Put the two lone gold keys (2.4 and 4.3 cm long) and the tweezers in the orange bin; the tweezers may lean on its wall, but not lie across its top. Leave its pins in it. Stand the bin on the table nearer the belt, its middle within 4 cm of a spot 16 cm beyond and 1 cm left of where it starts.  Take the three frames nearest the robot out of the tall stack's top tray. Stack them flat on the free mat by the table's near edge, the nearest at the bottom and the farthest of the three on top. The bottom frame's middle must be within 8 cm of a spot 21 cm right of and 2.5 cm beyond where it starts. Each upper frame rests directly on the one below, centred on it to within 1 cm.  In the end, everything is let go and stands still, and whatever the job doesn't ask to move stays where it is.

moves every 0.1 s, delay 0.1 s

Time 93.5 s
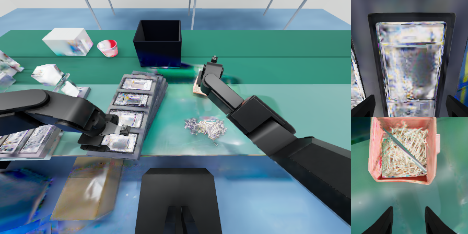C561 R542612356514589544595500469034e582582281 L440603280500600499489499401076e371528256

R508487495499500501500e519482508
R513485497 Le501494504
R511489496500500500500 Le502493505
R506493494498499501500e514484506
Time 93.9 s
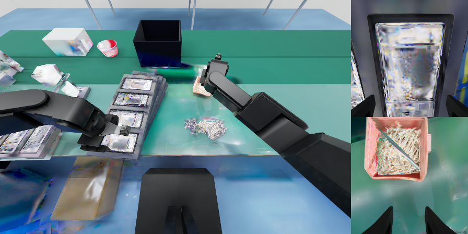C561 R545609354514590542595500469034e587577283 L440603280500600499490499401076e371527256

R506491496e516480508
R512486500502500498500
R509489498500500500500
R504495497
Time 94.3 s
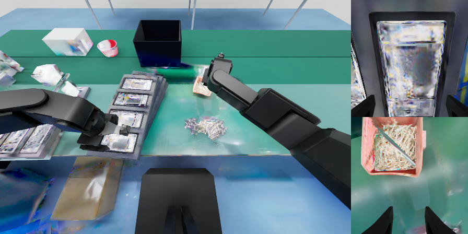C561 R546607352513591540595500469034e591573285 L440603280500600500490500401076e371526257

R505496499e509486505
R504495501e508486506
R506491503502499498500
R504494502
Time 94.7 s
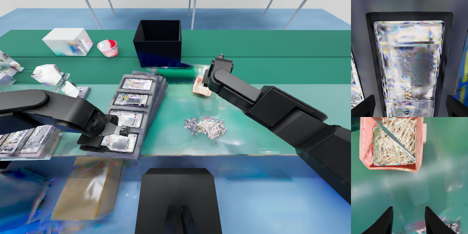C561 R546608351512592538595501470034e593570286 L440603279500600499490499401076e372526257

R504496501
R504498501
R503499501
R501499500
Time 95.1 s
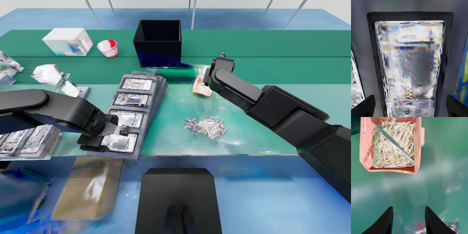C561 R547607351512591539595501469034e594569286 L440603279500600499490499401076e372526257

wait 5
L501505500
L501509500
L501511498
L501511497
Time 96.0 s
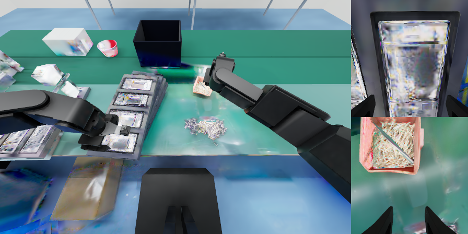C561 R547606351512591539595501469034e594569286 L440604280500600501489501401076e372526257

L501512496
L501512498
L502511499
L502510499
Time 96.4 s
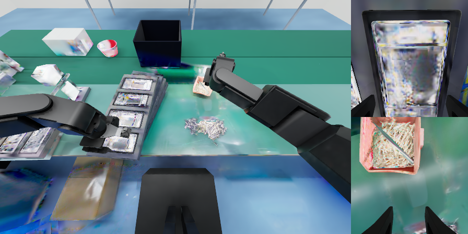C561 R547606351512591539595501469034e594569286 L439606280500600501490501401076e372527257

L503509499
L502508498
L502507499
L502506499
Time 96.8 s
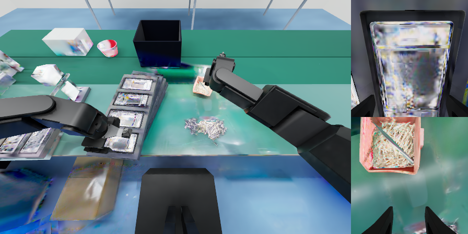C561 R547606351512591539595501469034e594569286 L440607280500600501490501401076e372527258

L502505499
L502505499
L502505499
L501504499
L501502499
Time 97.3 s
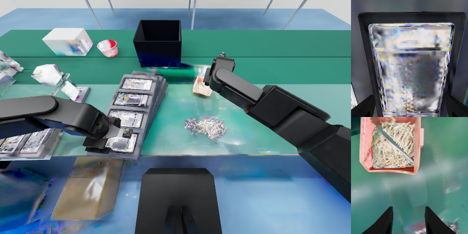C561 R547606351512591539595501469034e594569286 L440608280500600500490500401076e372528258

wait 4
L500501500
L500502500
L500503500
L500503500
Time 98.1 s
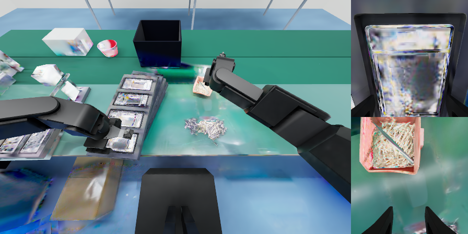C561 R547606351512591539595501469034e594569286 L440609279500600499489499401076e372529259

L500503500
L499504500
L500504500
L500503500
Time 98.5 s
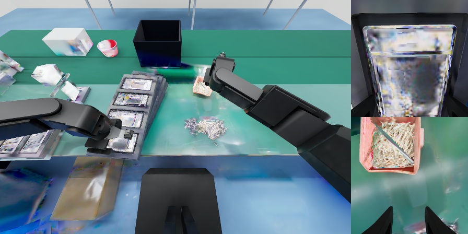C561 R547606351512591539595501469034e594569286 L440610279500600500489500401076e373529259

hold
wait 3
L500501500500499500486
L500501500500499500486
L500500500500500500490
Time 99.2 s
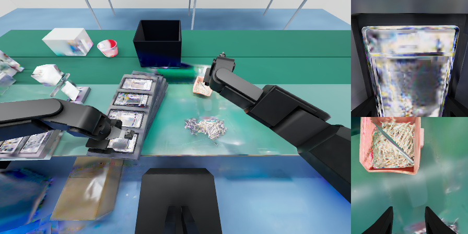C561 R547606351512591539595501469034e594569286 L440611279500600500490500401073e373530259

L500500500500500500491
L500500500500500500491
L499498500
L500496500
L500494500
L500492501
L499491501
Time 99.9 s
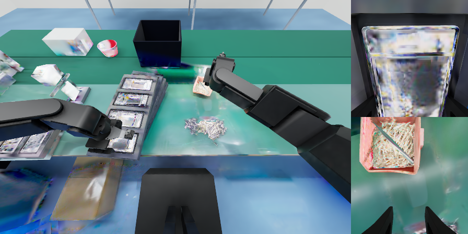C561 R547606351512591539595501469034e594569286 L440611279500600499490499400073e373529259

L499491502
L500484504
L500478504
L500471504
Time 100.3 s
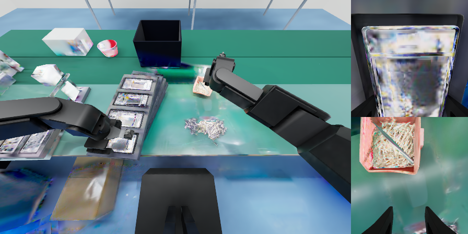C561 R547606351512591539595501469034e594569286 L440609278500600497490497401073e373529259

L499466505
L499475506504500499490
L499486506504500499490
L498492503
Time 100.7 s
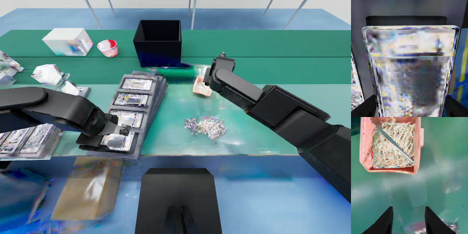C561 R547606351512591539595501469034e594569286 L441601279500600497490497401073e372525257

L499493503
L498493503
L499493503
L499494504
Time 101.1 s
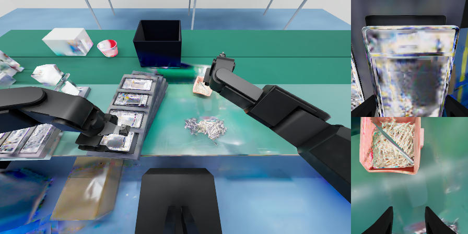C561 R547606351512591539595501469034e594569286 L440601278500600497490497401073e372525257

L500496502
L500498501
hold
hold
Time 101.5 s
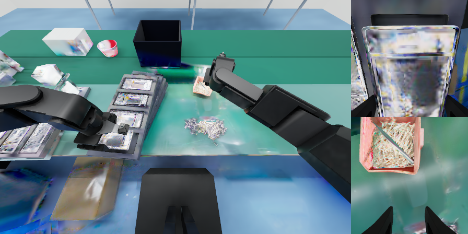C561 R547606351512591539595501469034e594569286 L440600279500600499490499400073e371524256

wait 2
L514500503
L529499506
L531500503499503499490
L533500502499504498490
L533500505
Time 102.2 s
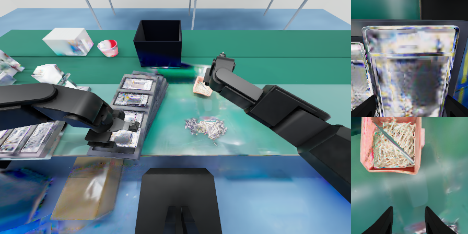C561 R547606351512591539595501469034e594569286 L447599281499600499491499400073e375527264

L541500506500503499490e530505544
L544500505500504498490e534501547
L539501502499504500490
L538504500498503501490
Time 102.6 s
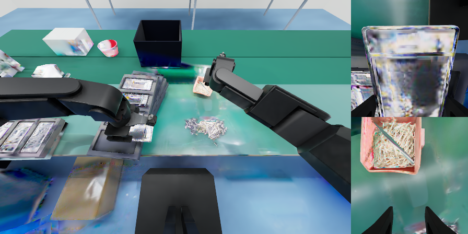C561 R547606351512591539595501469034e594569286 L461598285500600501493501400073e385529278

L539505501498503500490
L539505503498502500490e542496538
L537506505e544490536
L533512508500503502490
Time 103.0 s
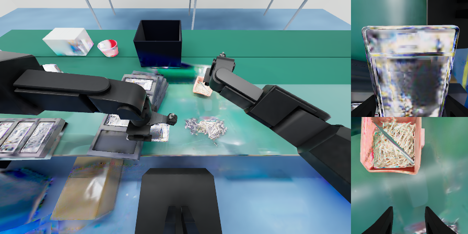C561 R547606351512591539595501469034e594569286 L476598286501600500492500400073e399531291

L532522505
L528527503e541507522
L521535499498500502490e537508518
L511539499499502503490
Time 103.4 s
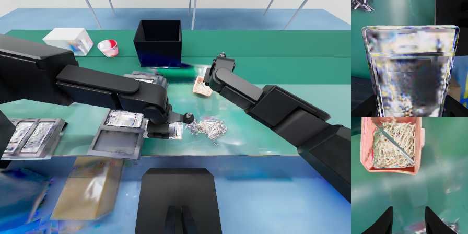C561 R547606351512591539595501469034e594569286 L489604288502600500491500400073e413531300

L506540501
L503545497497499503490
L502547493497500503490e517526502
L501545494
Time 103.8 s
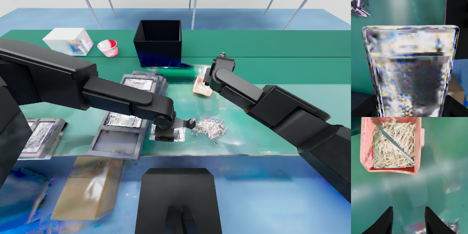C561 R547606351512591539595501469034e594569286 L491617290502600501491501400073e419537302

L499544494
L499541494
L499536494e505529493
L500530495e503527493
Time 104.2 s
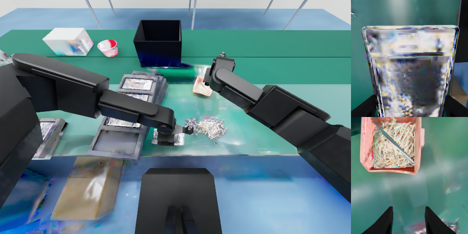C561 R547606351512591539595501469034e594569286 L491631290500600501490501400073e422545302

L503521494
L503515499
L504514499
L504516497
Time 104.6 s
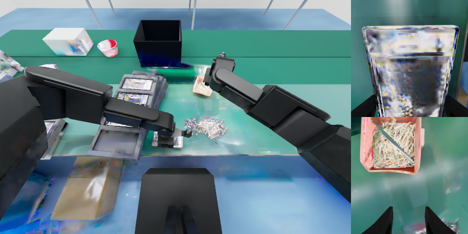C561 R547606351512591539595501469034e594569286 L490637290499600500491500400073e422551300

L504516493e504516495
L504515493e503516495
L504514493
L503512497
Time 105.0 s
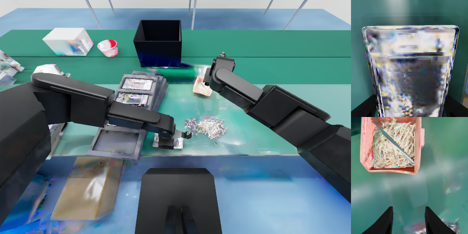C561 R547606351512591539595501469034e594569286 L490641289499600499491499400073e423554299

L504511498
L504509495
L505507494
L505506494
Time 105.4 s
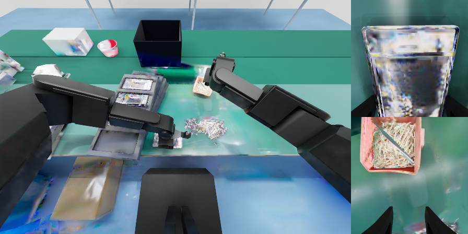C561 R547606351512591539595501469034e594569286 L490643290499600500492500400073e423555298

L505506494
L505505494
L505505494
L504504495
L501503498
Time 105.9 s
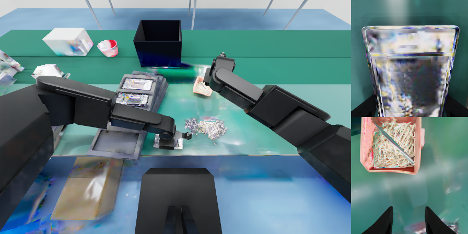C561 R547606351512591539595501469034e594569286 L491643289499600499491499400073e424556298

L499502499
hold
hold
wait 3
L500500499500500500518
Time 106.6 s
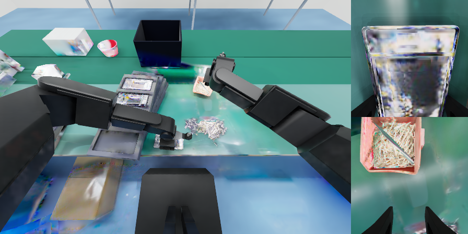C561 R547606351512591539595501469034e594569286 L491644289499600499491499400073e424556298

L500500499500500500518
L500500499500501500513
hold
hold
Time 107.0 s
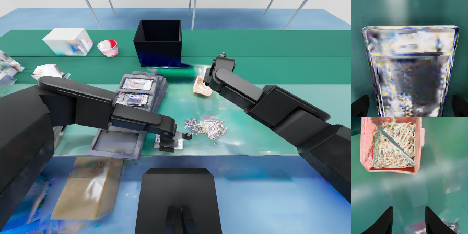C561 R547606351512591539595501469034e594569286 L491644289499600499490499400089e424556298

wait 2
L500488500
L500477501
L500456502
L498440508
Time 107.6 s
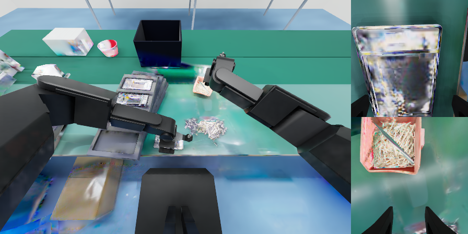C561 R547606351512591539595501469034e594569286 L491640286498600497489497401089e423554299

L493433513503499497500
L489435511502499497500
L486436511502499498500
L486436512503499498500
